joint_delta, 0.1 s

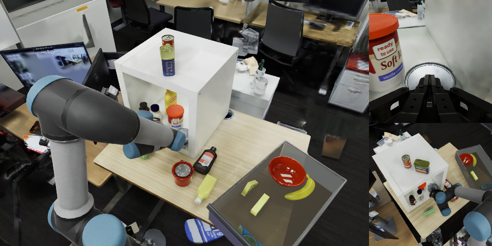R joints -182 -72 123 -26 105 -173, 555 49 88, 86 -29 -41, -32 -95 0, 2. Camera -135 -339 975, 62 32 -71, 46 -89 0

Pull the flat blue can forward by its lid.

R508487520496505504499
